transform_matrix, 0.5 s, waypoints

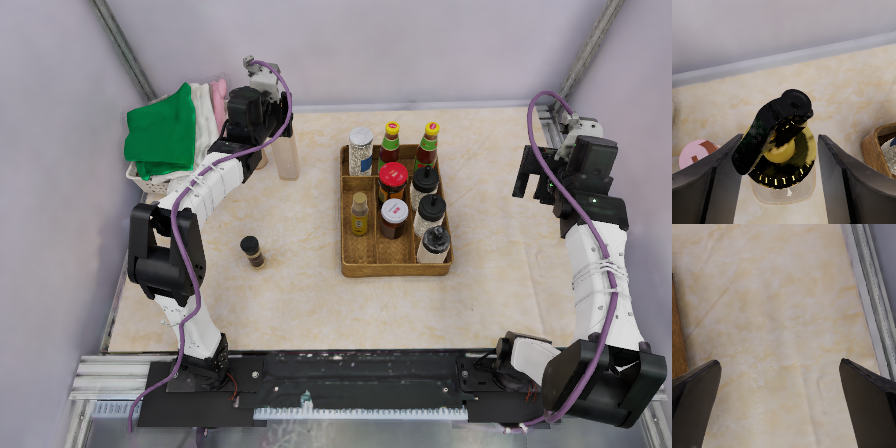R 328 -378 227, 79 -17 -59, -20 -98 0, 87. L 544 179 222, 93 -21 -30, -22 -98 0, 54. Camera -175 13 952, 50 4 -87, 1 -100 -4
right matrix: 0.579 -0.205 0.789 0.328 -0.118 -0.979 -0.167 -0.378 0.807 0.004 -0.591 0.227; gripper: 0.087
left matrix: 0.293 -0.220 0.930 0.544 -0.068 -0.975 -0.209 0.179 0.954 -0.002 -0.301 0.222; gripper: 0.054

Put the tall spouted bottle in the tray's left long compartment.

right matrix: 0.580 -0.206 0.788 0.328 -0.116 -0.979 -0.170 -0.378 0.806 0.007 -0.591 0.227; gripper: 0.088
left matrix: 0.260 -0.220 0.940 0.544 -0.065 -0.975 -0.211 0.180 0.963 -0.006 -0.268 0.231
